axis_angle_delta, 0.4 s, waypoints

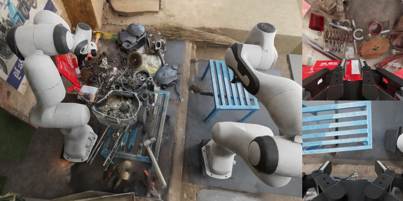R 333 -391 318, 0 1 -100, -100 -1 0, 85. L 461 518 49, -18 30 -94, -87 -50 1, 25. Camera -282 -17 1219, 42 3 -91, 11 -99 2

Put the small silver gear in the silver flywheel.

left position: 0.4 0.4 -1.2; rotation: -0.73 -0.67 0.11 0.4; gripper: 2.5
